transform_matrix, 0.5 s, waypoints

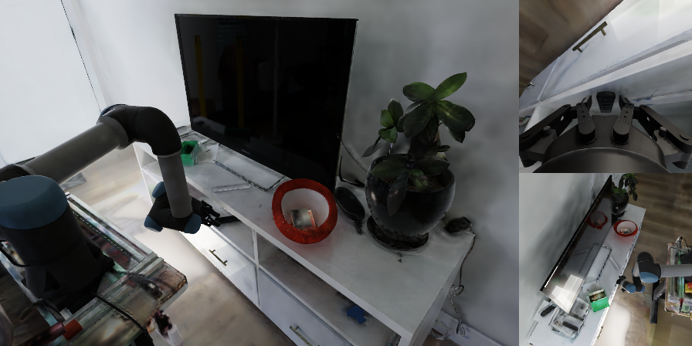R 595 59 25, 44 -57 -70, 79 62 0, 56. Camera -174 -625 882, 74 43 -53, 47 -88 -5
matrix: -0.433 0.787 0.440 0.595 0.546 0.617 -0.567 0.059 -0.718 -0.005 -0.696 0.025; gripper: 0.056

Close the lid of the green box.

matrix: -0.429 0.787 0.443 0.581 0.542 0.617 -0.570 0.076 -0.722 -0.005 -0.692 0.044
